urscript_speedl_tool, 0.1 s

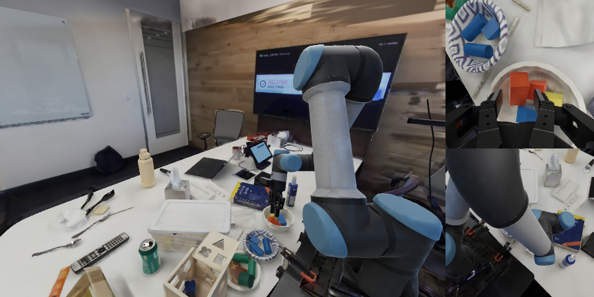R 258 594 705, -12 92 -37, -13 36 92, 43. Camera 684, 0 36 93, 100 -1 0

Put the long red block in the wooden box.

speedl(in_tool([-0.002, -0.001, 0.044, 0.00, 0.00, 0.00]), a=5)
rq_move(126)
